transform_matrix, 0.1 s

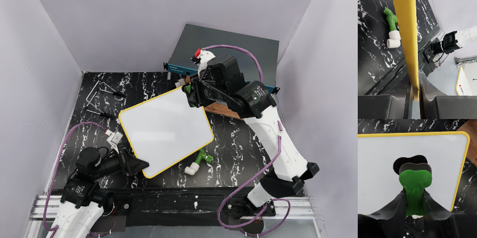R 299 -46 392, 60 54 -59, 56 -81 -17, 22. L 126 127 212, 46 -86 -23, -44 -44 78, 4. Camera -119 4 953, 50 0 -86, 0 -100 1
right matrix: 0.570 0.558 0.603 0.299 0.230 -0.813 0.535 -0.046 0.789 -0.167 -0.592 0.392; gripper: 0.022
left matrix: 0.770 -0.440 0.462 0.126 0.262 -0.442 -0.858 0.127 0.582 0.782 -0.225 0.212; gripper: 0.004

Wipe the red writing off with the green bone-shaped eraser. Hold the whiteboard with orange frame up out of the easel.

right matrix: 0.614 0.554 0.562 0.290 0.279 -0.819 0.501 -0.042 0.738 -0.151 -0.658 0.371; gripper: 0.000
left matrix: 0.754 -0.426 0.500 0.131 0.298 -0.457 -0.838 0.144 0.586 0.781 -0.218 0.205; gripper: 0.000
